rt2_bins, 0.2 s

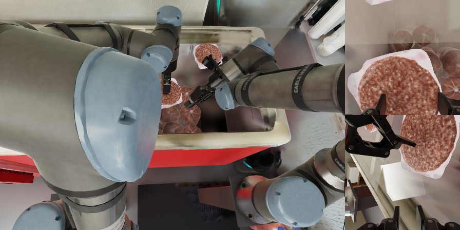R 349 -102 35, -32 72 -61, 25 -56 -79, 26. L 458 -22 -13, -18 1 -98, 98 -5 -18, 70. Camera 56 41 722, 35 -10 -93, -10 -99 7

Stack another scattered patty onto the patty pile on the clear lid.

0 128 128 128 128 128 128 179 120 128 128 128 128 128 51
